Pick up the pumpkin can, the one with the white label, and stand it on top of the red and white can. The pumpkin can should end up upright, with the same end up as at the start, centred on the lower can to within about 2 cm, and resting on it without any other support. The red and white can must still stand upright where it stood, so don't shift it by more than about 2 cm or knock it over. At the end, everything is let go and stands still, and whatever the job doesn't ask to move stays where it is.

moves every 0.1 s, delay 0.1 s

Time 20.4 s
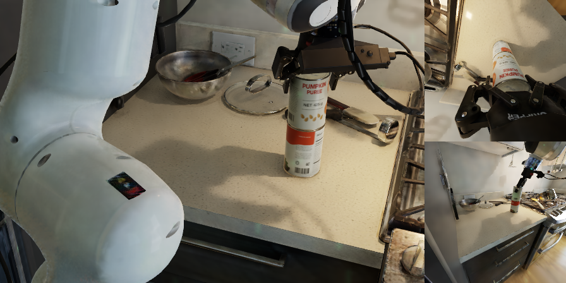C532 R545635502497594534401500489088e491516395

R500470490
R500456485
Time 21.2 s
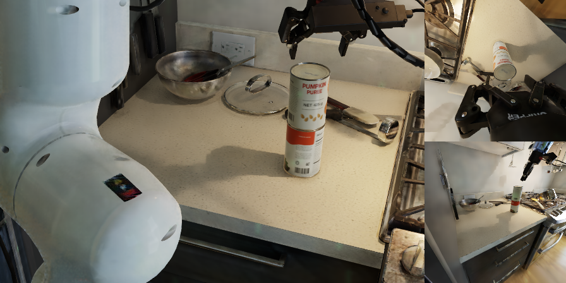C532 R546615496496594534401500488088e482509385

R499501497
R500502498
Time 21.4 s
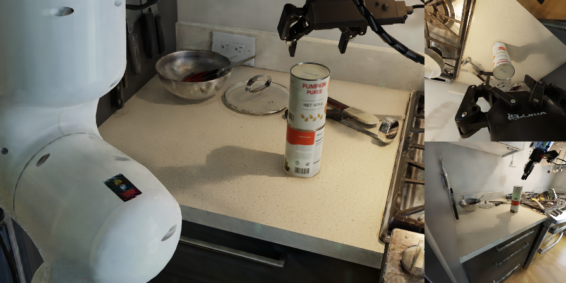C532 R545613495496594534401500488088e481508384

hold
hold
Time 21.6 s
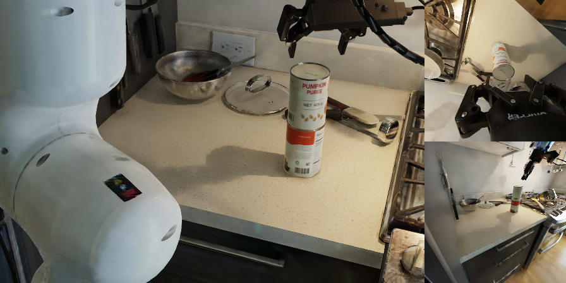C532 R545613494496594534401500488088e481508384

hold
hold
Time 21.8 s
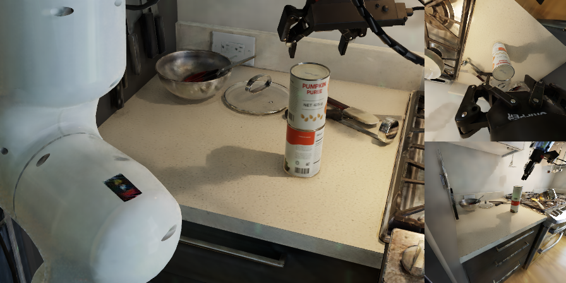C532 R545613494496594534401500488088e481508384

hold
hold
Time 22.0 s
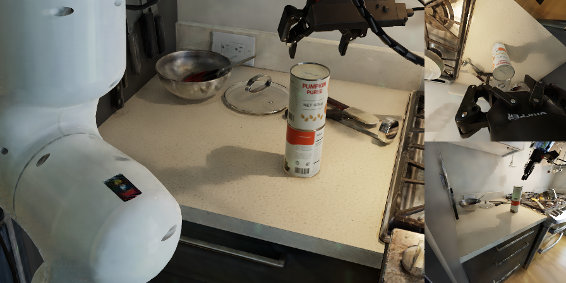C532 R545613494496594534401500488088e481508384

hold
hold
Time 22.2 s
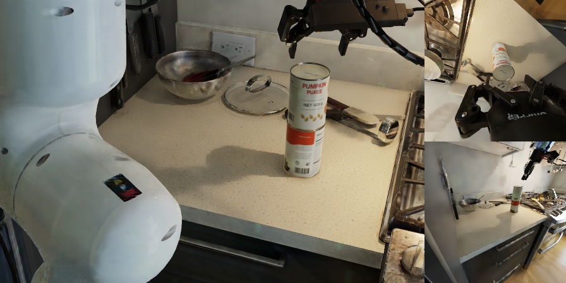C532 R545613494496594534401499488088e481508384

hold
hold
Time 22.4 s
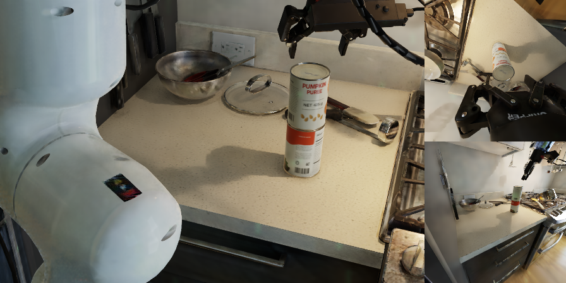C532 R545613494496594534401499488088e481508384

hold
hold
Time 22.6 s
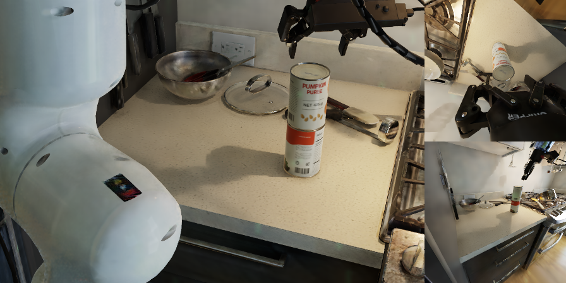C532 R545613494496594534401500488088e481508384

hold
hold
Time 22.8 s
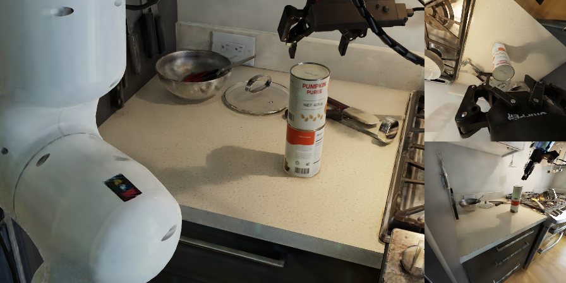C532 R545613494496594534401500488088e481508384

done
